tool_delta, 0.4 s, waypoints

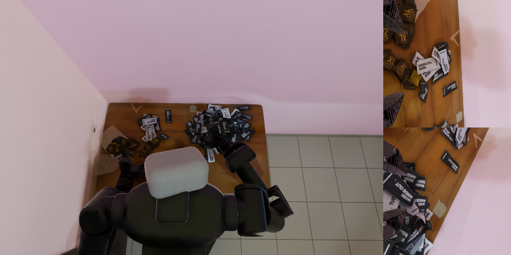R 62 1182 375, -43 65 63, 81 -1 58, 54. L -272 1152 237, 12 57 81, 99 -1 -14, 92. Camera 1268, 1 95 31, 100 -1 0

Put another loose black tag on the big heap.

R527391546540493463501
